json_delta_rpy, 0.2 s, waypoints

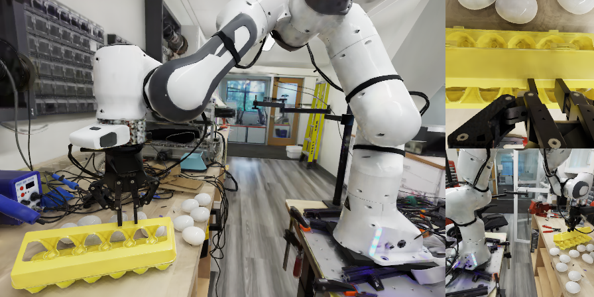R 585 141 124, 0 -2 -100, -92 -40 1, 26. Camera 368 566 383, 5 -98 -21, -100 -6 5

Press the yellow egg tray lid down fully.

{"arm": {"position": {"x": 15.4, "y": -15.5, "z": -34.5}, "rotation": {"roll": 1.3, "pitch": 0.1, "yaw": 0.3}}}
